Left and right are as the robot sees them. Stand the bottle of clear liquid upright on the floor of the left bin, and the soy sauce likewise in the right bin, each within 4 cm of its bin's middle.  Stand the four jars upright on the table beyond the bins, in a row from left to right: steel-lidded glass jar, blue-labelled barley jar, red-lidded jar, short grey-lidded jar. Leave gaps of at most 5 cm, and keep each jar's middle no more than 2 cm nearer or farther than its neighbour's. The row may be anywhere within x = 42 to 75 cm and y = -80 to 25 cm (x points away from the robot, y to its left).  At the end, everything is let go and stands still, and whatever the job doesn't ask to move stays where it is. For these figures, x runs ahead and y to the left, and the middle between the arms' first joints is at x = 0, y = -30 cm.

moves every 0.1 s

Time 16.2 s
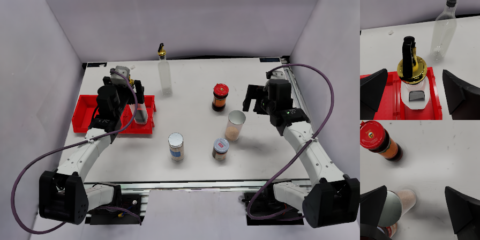C558 R561692389497566575598515491086 L445674403519517597598501481085

R432517541499466485500 L490508447490499503500
R441509539502472489500 L489502439491500502500
R449505537503477491500 L491499438493500502500
R463501531504485495500 L495513451493501502500
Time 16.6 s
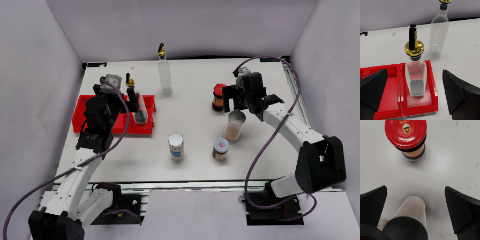C558 R543702398485573567598504518086 L443663387520511597598501480085

R472499527505490498500 L499528462491502502500
R484497521505495500500 L498538476489501503500
R492496519504497500500 L496539484489499503500
R494491515504498501500 L496531489490499503500
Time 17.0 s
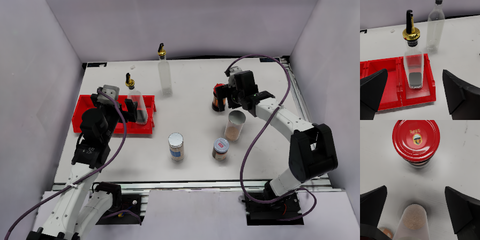C558 R539706401484574566597502522086 L443666379521511597598501479085

R495488513505498501500 L497525491491499502500
R495487510505498502500 L497521494492499502500
R495487509505498501500 L497521495492499502500
R495487508505498501500 L497520495492499502500
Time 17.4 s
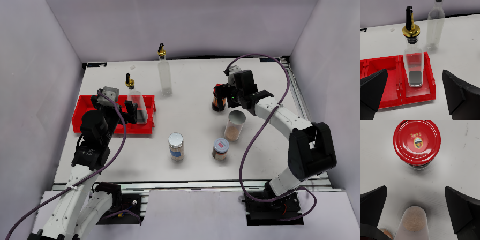C558 R539705402483573566597501523086 L443666379521511597598501479085

R495488508505499501500 L498520495492499502500
R496489507504499501500 L498519495493499502500
R498492505503499501500 L498515496494499502500
R499495503 L498509498496499501500
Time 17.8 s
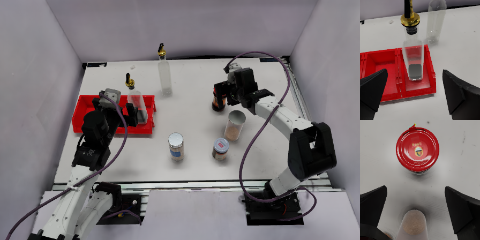C558 R538703404482571569597502524086 L443671378521518596598501479085

L499503499
hold
L499497501
L499497501
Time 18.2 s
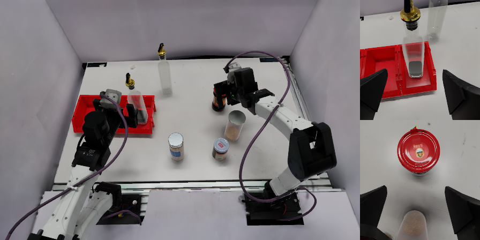C558 R538702404481570569597502525086 L443672377520519596598501479085

L500496501
L500496501
L500497501
L500496501
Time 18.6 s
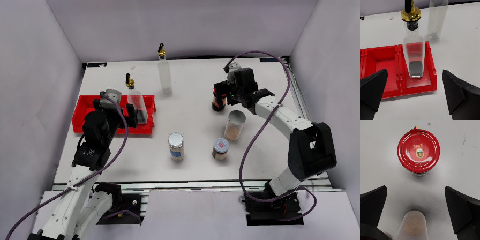C558 R538702404481570569597502525086 L442672377520519596598501480085

L500496501
L501496501
L501497501
L500497501
L500497501
L500497501
L501497501
L501497501
R500505510501501501500 L500497501
R501509521503502501500 L500497501
R497519531503502501500 L500497501
R494526537503502501500 L500497500
R495524534502501501500 L500498500
